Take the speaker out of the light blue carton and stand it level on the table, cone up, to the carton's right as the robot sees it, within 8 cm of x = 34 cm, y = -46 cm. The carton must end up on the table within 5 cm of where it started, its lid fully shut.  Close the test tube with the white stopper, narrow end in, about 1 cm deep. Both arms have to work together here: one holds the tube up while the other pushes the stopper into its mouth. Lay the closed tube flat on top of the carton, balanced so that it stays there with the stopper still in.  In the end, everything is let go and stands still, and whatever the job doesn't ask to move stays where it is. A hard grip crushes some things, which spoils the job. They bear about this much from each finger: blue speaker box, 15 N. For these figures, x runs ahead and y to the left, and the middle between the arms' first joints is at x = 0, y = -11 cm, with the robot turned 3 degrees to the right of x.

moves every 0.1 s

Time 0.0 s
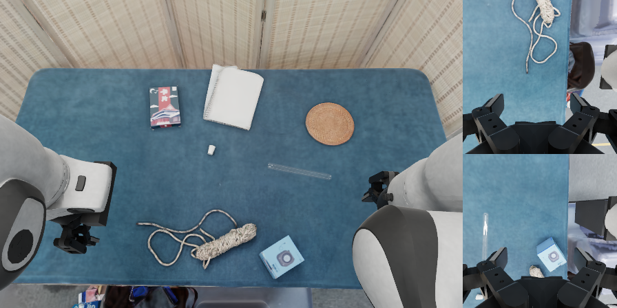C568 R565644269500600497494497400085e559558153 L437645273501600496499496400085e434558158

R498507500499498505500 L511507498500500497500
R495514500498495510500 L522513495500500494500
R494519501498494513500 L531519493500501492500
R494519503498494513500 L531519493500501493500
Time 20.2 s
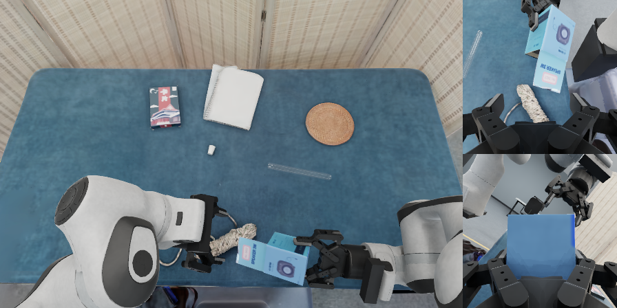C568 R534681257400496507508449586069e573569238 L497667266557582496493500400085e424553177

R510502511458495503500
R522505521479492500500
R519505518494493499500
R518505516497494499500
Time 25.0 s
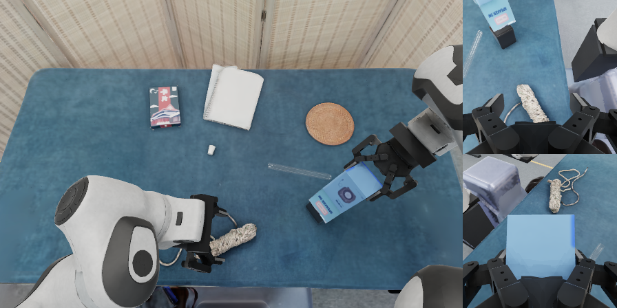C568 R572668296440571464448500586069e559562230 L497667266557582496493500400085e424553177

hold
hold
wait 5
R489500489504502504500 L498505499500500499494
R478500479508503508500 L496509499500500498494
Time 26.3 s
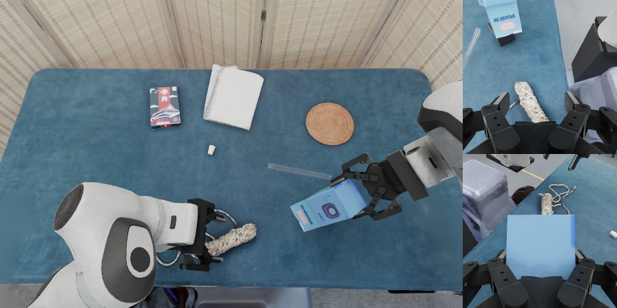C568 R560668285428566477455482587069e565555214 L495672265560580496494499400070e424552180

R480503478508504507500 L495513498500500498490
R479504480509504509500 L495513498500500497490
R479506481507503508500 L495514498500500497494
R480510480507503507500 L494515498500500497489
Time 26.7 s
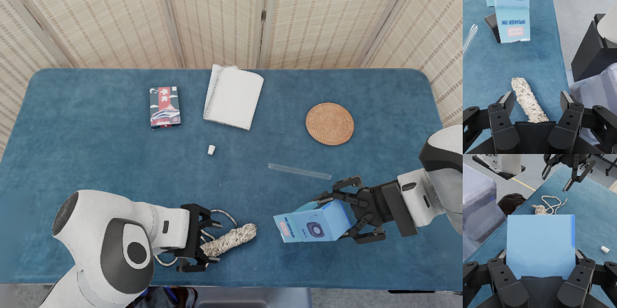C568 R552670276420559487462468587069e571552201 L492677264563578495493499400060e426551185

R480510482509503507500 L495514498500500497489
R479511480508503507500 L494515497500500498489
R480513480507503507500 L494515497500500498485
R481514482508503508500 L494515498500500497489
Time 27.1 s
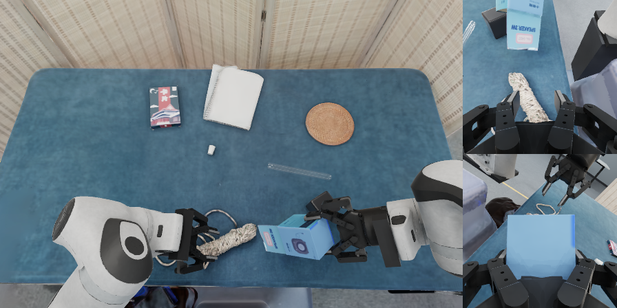C568 R543674268413550496470455584069e574552195 L490683263566575495493499400042e428551191

R481516482508504507500 L494516498500500497492
R480518480508504507500 L494517498500500497490
R479515482508503507500 L495517498500500496490
R484513486506502506500 L495514498500500497490
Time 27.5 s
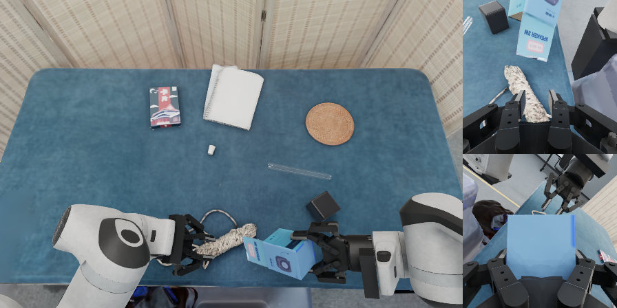C568 R535681259409540506480443580069e574552197 L487691262569572495493500400029e432551199

R493507495524492500500 L499516498500500498491
R500499503544482496500 L505517499500500498494
R502498503550479495500 L509520497
R502501499550479495500 L510517499
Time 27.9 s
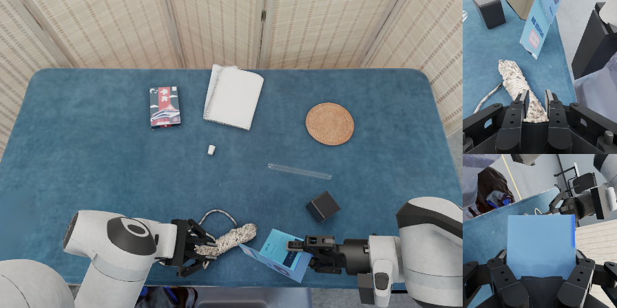C568 R534681259408539507464411527069e573552199 L489698261570571495493499400022e439552208

R501501499551478495500 L511511500
R501501500552478495500 L509511499
R501501500553477495500 L505507500
R501501500554477494500 L502502500
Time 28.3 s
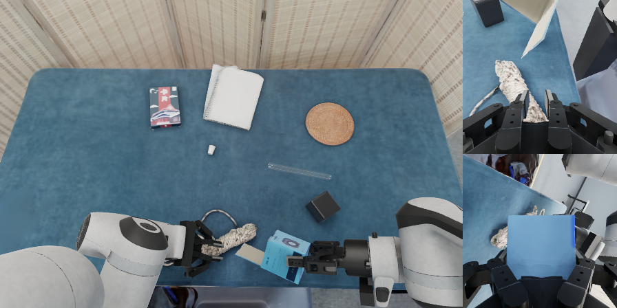C568 R534682259408539506463421452069e573552199 L492701261570571495493500400022e443553213

R501500500555477494500
R501500500556476494500
R501500500556476494500e497500502
R501501500557475494500e496500504
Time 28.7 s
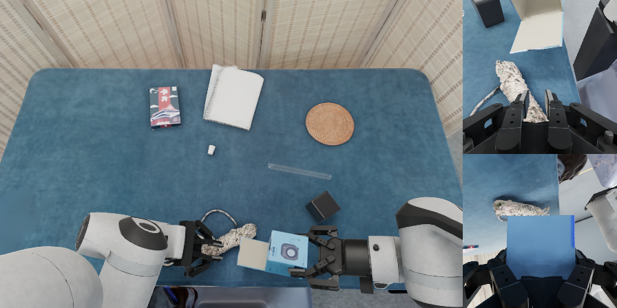C568 R534681259408540506483477404069e573552199 L492701261571571495493500400022e443553212

R501501500537484497500 L511499499
R501501500516493499500 L522499498
R502501501503499500500 L533499497
R501501502 L533500497
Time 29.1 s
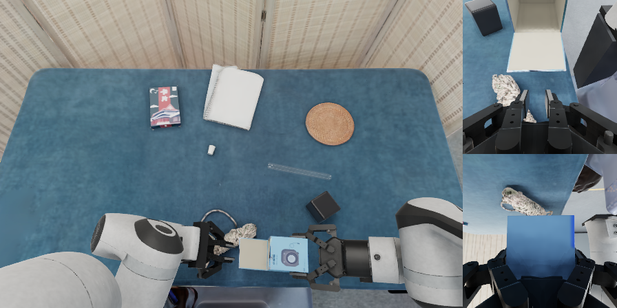C568 R534682258408539507493500400069e571552202 L501700260571571495493500400022e446553212

R501512502 L518501499
R500523501 L503502501
R500533501 L496504501
R499532503 L501505500
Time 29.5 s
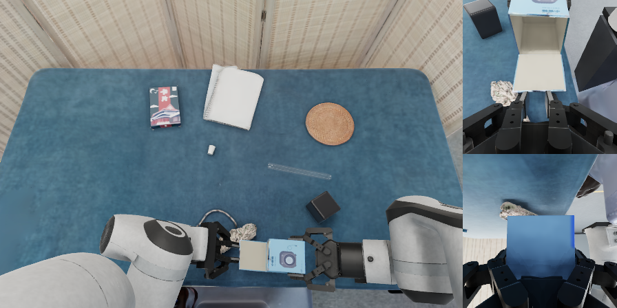C568 R534692258408540506493499400069e561556218 L504701260570571495494500400022e448554212

R500529504 L509506499
R501527503 L514505499
R501522502 L518504498
R500519502 L519503499
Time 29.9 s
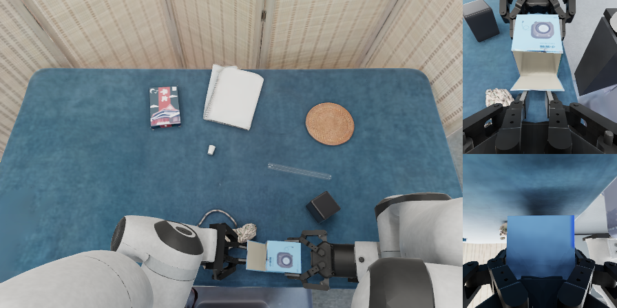C568 R534702258408540506493499400069e552566234 L509702260571571495493500400022e451555214

R500512503 L518501499
R500508502 L516500499
R500504502 L512499499
R500503501 L507500500
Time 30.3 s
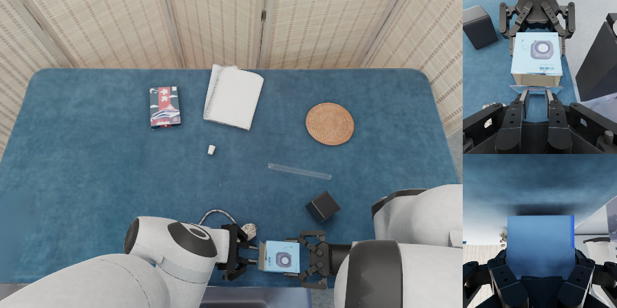C568 R534705258408539506493500400069e551569239 L515702260571571495493500400022e453555214

R500502501 L506502500
R500502501 L507502500
R500502502 L509502499
R500502502 L507502499
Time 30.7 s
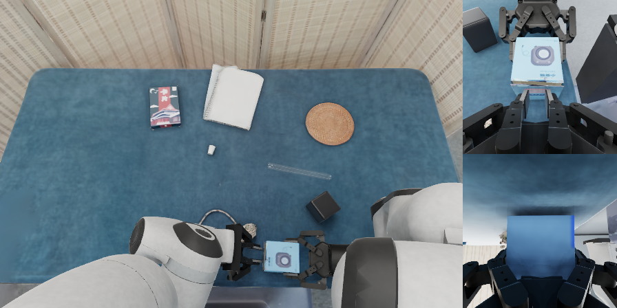C568 R534706258408540506493500400069e551570239 L517702259571571495493500400022e455555214

R500502502 L506502499
R501501501 L506502500
L505502500
L504502500
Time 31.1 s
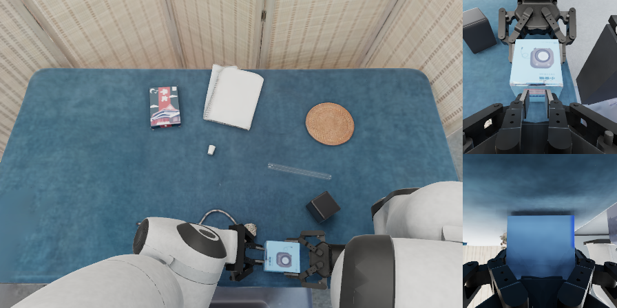C568 R534707259408540507492500400069e551570240 L518702259570571495493500400022e455556215

L502501500
L502501500
L502501500
L502501499
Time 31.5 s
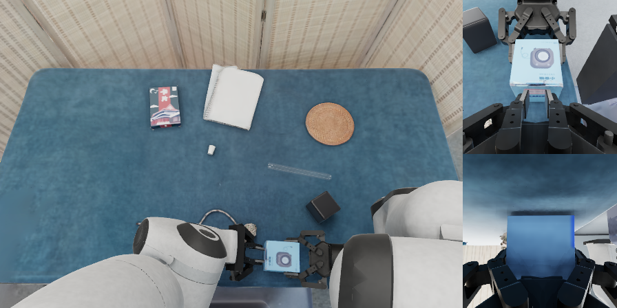C568 R534707259408539507493500400069e550570240 L518703260570571495493500400022e456556215

L502501499
L502501499
L502500500
hold
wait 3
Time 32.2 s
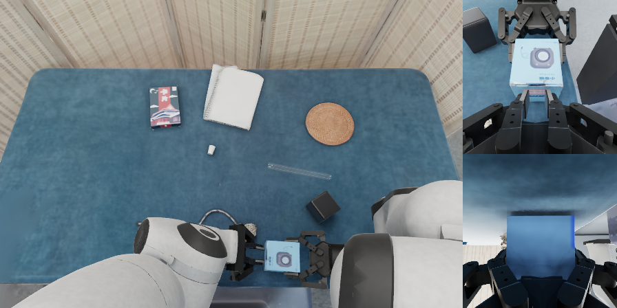C568 R534707259408539507493500400069e551570240 L519703260570571495493500400022e455555214

R498500500500500500516 L494488500502504503500
R498500500500500500516 L487476501504508505500
R512496499500500499513 L480466505505510507500
R526492498 L476468508505511508500
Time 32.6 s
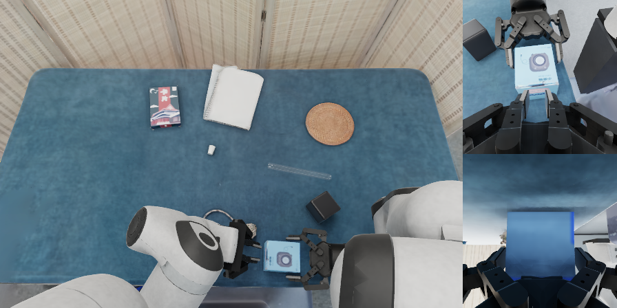C568 R536706258408539506493500400085e551570240 L514693261564576492481505402022e447552207

R526490498 L481480508503508507500
R523484498 L486491517503507506500
R521480496 L486499525504509507500
R525474497 L486499534504509508500
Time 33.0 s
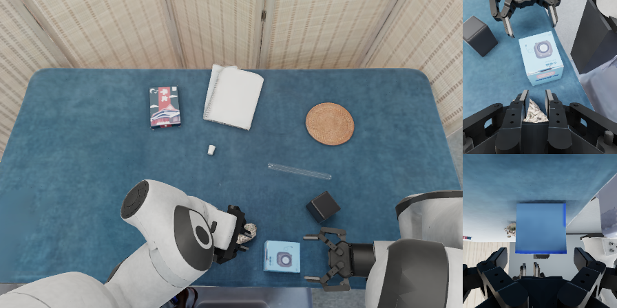C568 R546698258408539506493500400085e557566235 L508689269555583489468508406022e443552205

R525474503500498499500 L488498534504509507522
R521477508500495498500 L487500532504510507522
R519478514500493497500 L487502533504509507518
R520487520500491496500 L487501535504509507509
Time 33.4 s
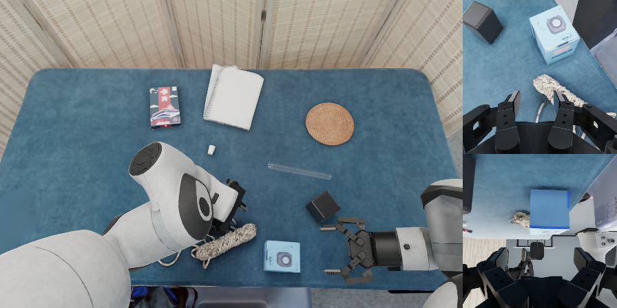C568 R554688263409541500500502400085e561561228 L504689282545588487454510412044e446553212

R521497524500489496500 L487501534504509507500
R520504527500488496500 L487501533504509507500
R519504528500488496500e498518528 L487500535504509507500
R521501527501488496500e503515521 L487500535504510507500
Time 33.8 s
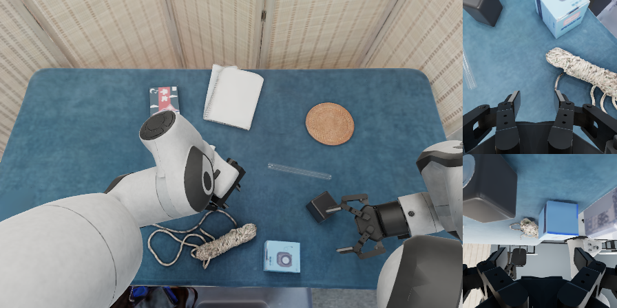C568 R561689274413547485518502402085e558567237 L499690296534593487441511420044e450556218

R523498527501488497500 L487500534504509507500
R521501527500488496500 L486500534504509507500
R520503528500488496500 L487500534505510507500
R520501528500488496500 L487500534505509507500
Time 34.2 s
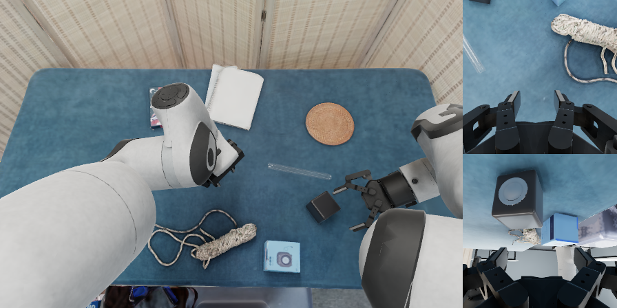C568 R569689286419552471535502406085e559574245 L495690310523597489429509430044e454559225

R522500527500489497500 L486500535504509507500
R522501526500489496500 L486500534504509507500
R520502526501488496500 L486499535504509507500
R513507520501491497500 L487500534505509506500
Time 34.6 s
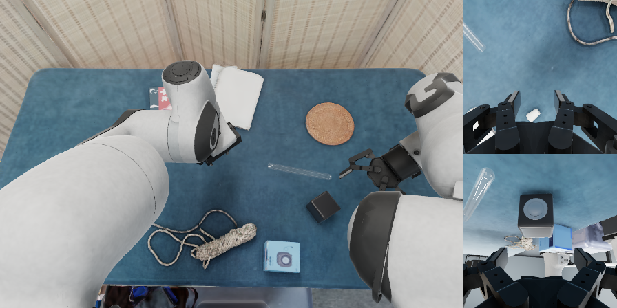C568 R576689297428556460549501413085e560582252 L490690324512599493419506441044e458564232

R507513511500494498500e507514510 L488500531504508506500
R504515504500496499500 L488499527503507505500
R504512505500497499500 L490499521503505505500
R503505505 L493498512502503503500
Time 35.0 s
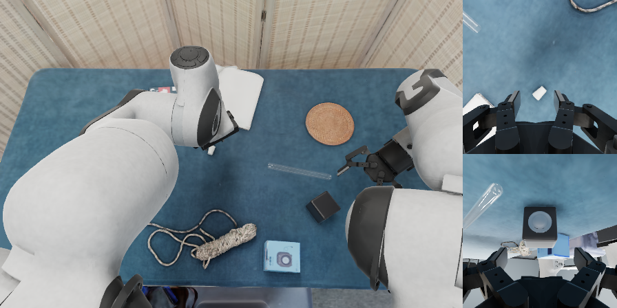C568 R577694300431557456554500416085e561586255 L487691334505600497414503450044e460567236

R500507500 L493499509501502502500
R498509498 L493499510501503502500
R498511498 L492499512502503502500
R498510499 L494499510502502502500
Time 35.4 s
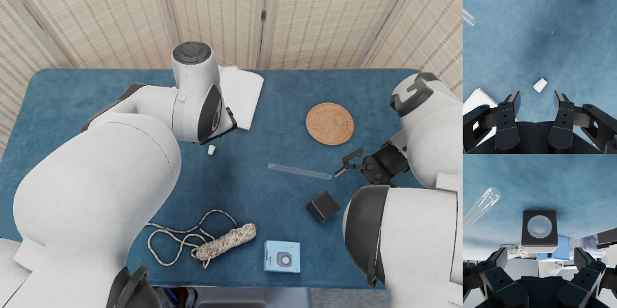C568 R576697299431556455554500416085e561588256 L486691337503600498412502453044e461569238

R499508499 L494499508
R499507499 L494499509501501502500
R499508499 L493499509501502502500
R499509499 L494498508501502502500
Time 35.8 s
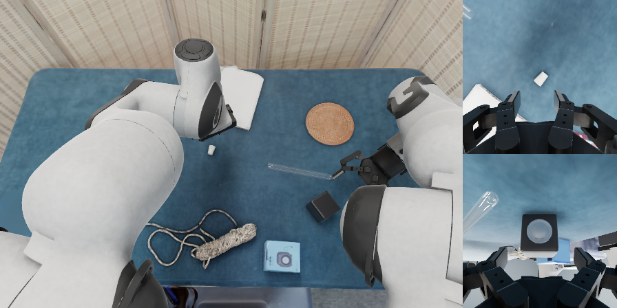C568 R575699298431556455554500416085e561588256 L485691340501600499410500456044e462570239

R499506500 L495498505
R500503500 L495499502
L496499501
L496499501
L496499501
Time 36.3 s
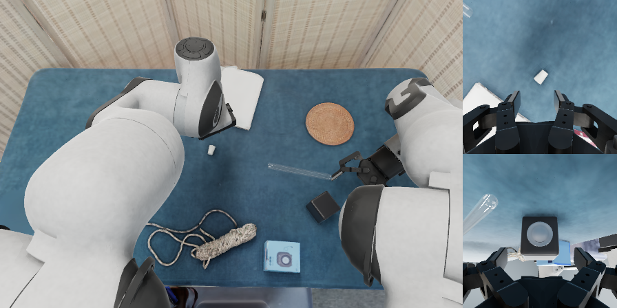C568 R575700298431557455554500416085e560589257 L485691341500600499410500456044e462570240

L496498501
L497499501
L498499500
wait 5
R492505495500499500500 L500500500500521500500
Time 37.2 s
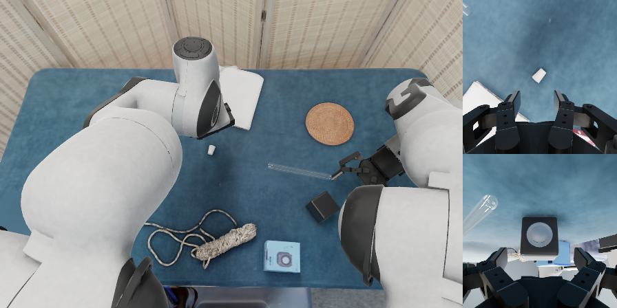C568 R575700298431557456554500416085e560589257 L483691341500600500408500462044e461570240

R484511491 L500500500500541500500
R479516488 L500500500500546499500
R481516489 L499500501500546500500
R487511491 L500510500500526500500
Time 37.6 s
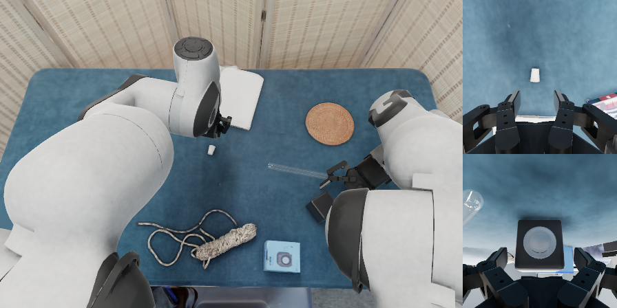C568 R567706293431557455555500416085e556588256 L483691341499600500403499524044e458570241

R489509492 L501520500500505499500
R491507495 L501528500
R492506496 L502528500
R496503499500499500460 L501524501
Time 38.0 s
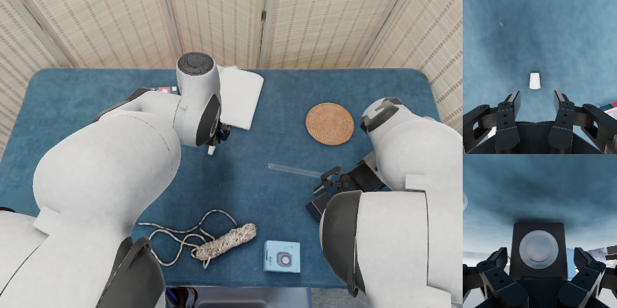C568 R564709291431557455555500416083e554588256 L483701340500600500403500525044e460574244

R499501500500499500460 L501523501
R500500501500500500460 L501514502
R501500500500500500460 L502505502
R502494499501502493460 L501498501
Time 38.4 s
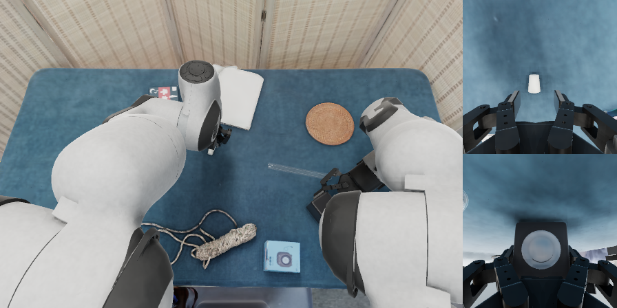C568 R564709291432558455554499416059e553586254 L483706341500600500403500525044e461576247

R504488498502505487460
R504483496503506483460
R501483494503506484460
R505493494503506483490e491470469
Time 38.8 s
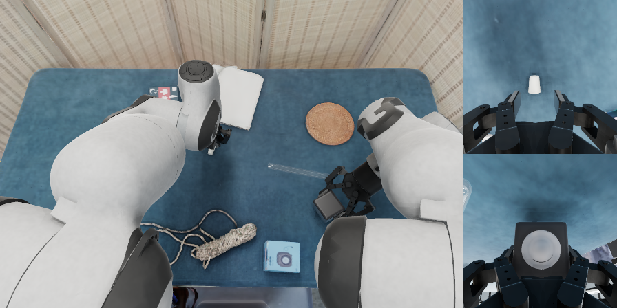C568 R566704291444575464546492411059e548575244 L483706341500600500403500525044e461576247

R506497493503506483490e494474470
R506499493502506483490
R507499494502507482490
R505500495503507482490
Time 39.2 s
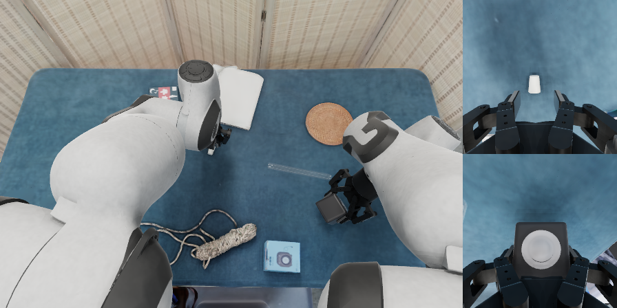C568 R569704289462588473534486407059e546566233 L483706341500600500403500525044e460576247

R506499494503506483490
R507499493503506483490
R508499495502506483490
R506499494503506483490
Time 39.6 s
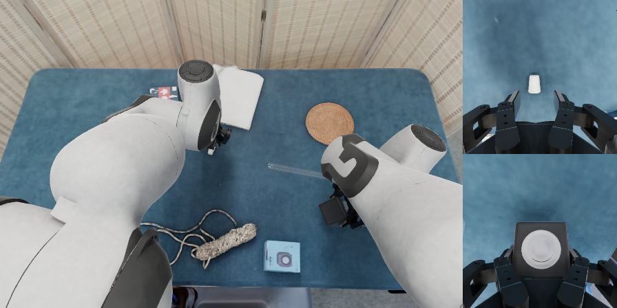C568 R572704287483596480521484404059e543561224 L483706341500600500403500525044e460576247

R506499494503507483490e499491481
R507498495503507483490e497492483
R507498494502506483490
R509498496502506482490
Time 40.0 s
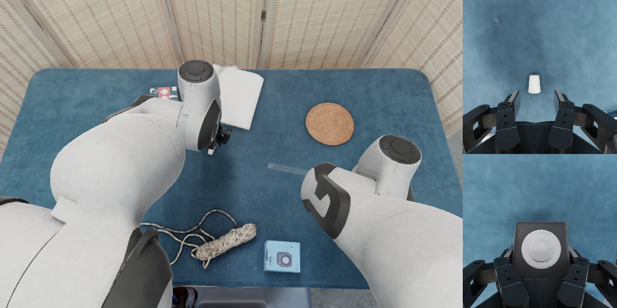C568 R575703285505599485507485401059e539559217 L483706341500600500403500525044e460576247

R508499496503506482490
R508499495503506482490
R508499495503507482490
R508499496503507482490
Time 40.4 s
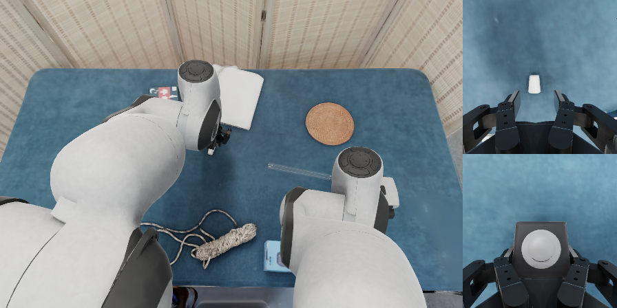C568 R578703283529595488494490401059e524564214 L483706341500600500403500525044e460576247

R508499496503506482490
R507503496503506483490
R506507496502506485490
R504507499501504490490e478519502
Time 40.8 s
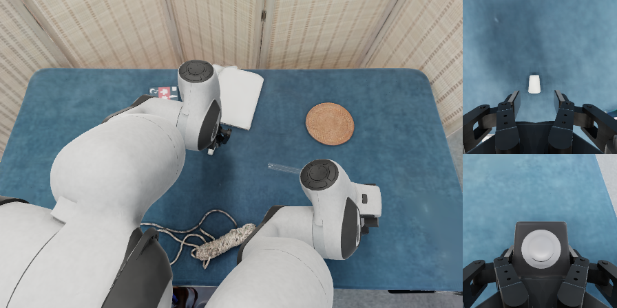C568 R581705281549586489484496401059e507575211 L483706341500600500403500525044e460576247

R503505501501503494490
R502504501501503495490
R504506499501502493490
R501505500501501495490
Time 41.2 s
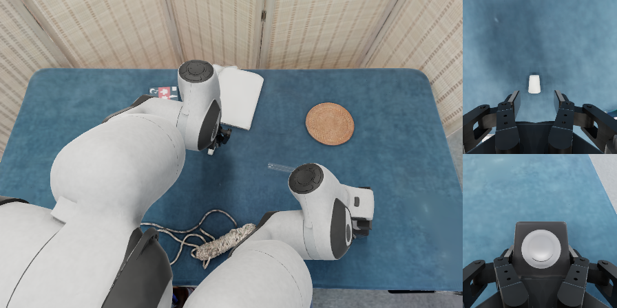C568 R582708280556582488481499402059e502580212 L483706341500600500403500525044e460576247

R499505502
R500505502500501500490
R502505502
R500503502
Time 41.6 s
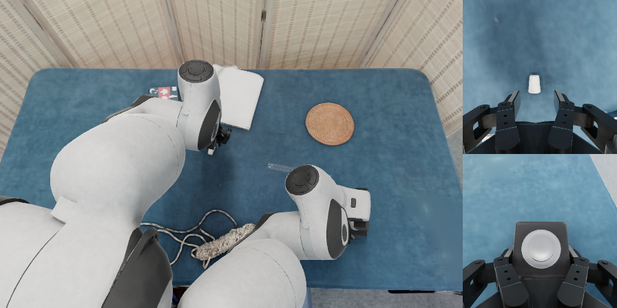C568 R582709280556582488480499402059e501582213 L483706341500600500403500525044e460576247

hold
hold
hold
hold
R500499500500500500526
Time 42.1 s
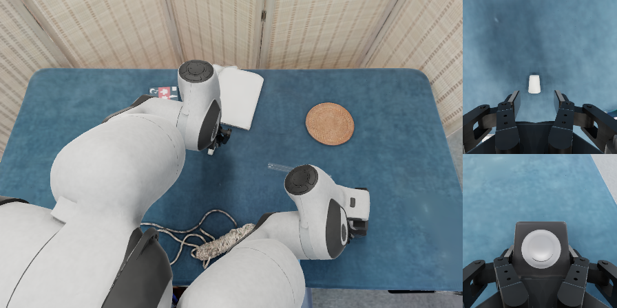C568 R582709281556582488480500402059e501582213 L483706341500600500403500525044e460576247

R500500500500500500526
R500500500500500500526
R500500500500500500519
R500500500500500500510
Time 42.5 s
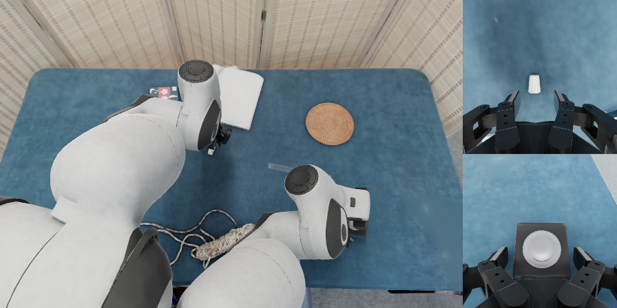C568 R582709281556582488480500402084e501582213 L483706341500600500403500525044e460576247

hold
hold
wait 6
R500485500
R500470500
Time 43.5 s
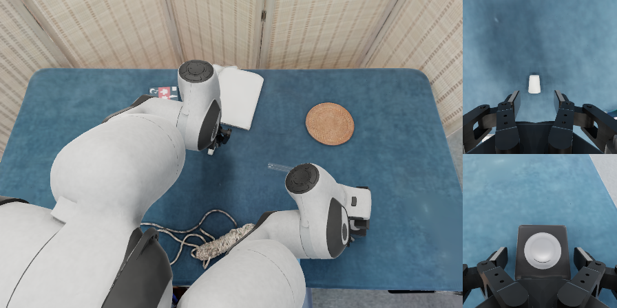C568 R582706281556582488480500402084e502581212 L483706341500600500403500525044e460576247

R499475499
R495481505501500506500
R495480515503500511500
R495480515503500511500
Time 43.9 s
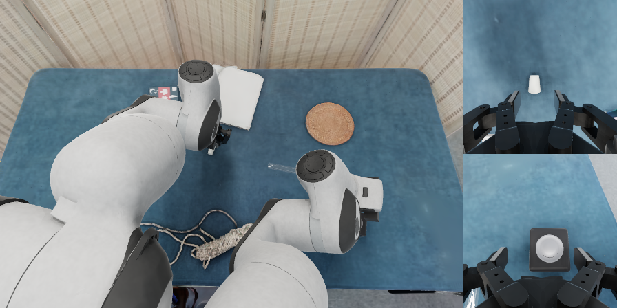C568 R580696285548587491480501402084e507573207 L483706341500600500403500525044e461576247

R491488517502500512500 L503509501
R488495523503500513500 L505518502
R490495522503500511500 L504516502
R494497522501500511500 L502510501
